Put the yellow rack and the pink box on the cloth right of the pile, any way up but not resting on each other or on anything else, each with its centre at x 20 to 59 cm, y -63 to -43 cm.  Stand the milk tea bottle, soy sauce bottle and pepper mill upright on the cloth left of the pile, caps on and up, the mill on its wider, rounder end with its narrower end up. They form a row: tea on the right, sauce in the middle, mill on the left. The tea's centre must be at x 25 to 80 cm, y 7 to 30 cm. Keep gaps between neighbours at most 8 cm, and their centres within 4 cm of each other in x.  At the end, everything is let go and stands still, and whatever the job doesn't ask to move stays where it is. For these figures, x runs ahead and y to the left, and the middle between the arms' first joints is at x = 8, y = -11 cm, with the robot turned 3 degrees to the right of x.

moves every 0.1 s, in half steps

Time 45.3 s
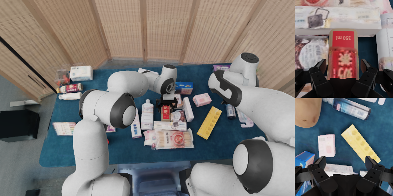C563 R598713358500600500525500403080e573598253 L525757354498591458400499503066e460631307

L500498502502500500460
L498498502500500500460
L500500500500500500460
L500500500500500500460
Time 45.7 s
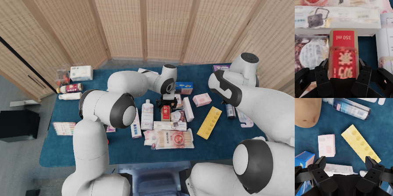C563 R598713358500600500525500403080e573598253 L525757354498591458400499503056e460631306

L500486500500500500460
L500474500
L496436500
L494406497
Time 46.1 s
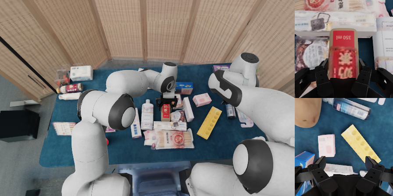C563 R598713358500600500525500403080e573598253 L524750354498591458400499503056e460627303

L470394482505494505490
L448402466511490509490
L429438449531474524490
L429464451552460536490
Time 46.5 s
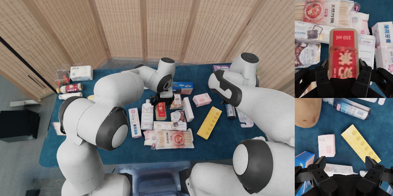C563 R598713358500600500525500403080e573598253 L512733349490596472402487488056e457611284

L415482438561456543490
L398482426559456545490
L379478430559456543490
L383476432561458543490
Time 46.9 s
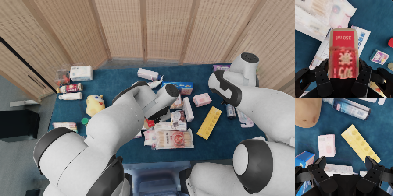C563 R598713358500600500525500403080e573598253 L490729334462592506420471447056e458600254

L388476429559458545490
L389474429559456545490
L393474433559456545490
L397478436559458545490
